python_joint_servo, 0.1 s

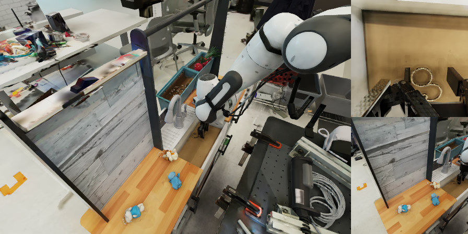R joints -17 76 -1 -81 -3 152 -24, 587 -184 49, -9 -1 -100, -17 99 1, 55. Camera 346 403 800, 42 -56 -71, -80 -60 0
arm.servo_j([-0.295, 1.319, -0.009, -1.418, -0.052, 2.661, -0.418])
arm.gripper.move(0.055)

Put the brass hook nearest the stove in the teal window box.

arm.servo_j([-0.295, 1.391, -0.013, -1.333, -0.058, 2.676, -0.430])
arm.gripper.move(0.054)
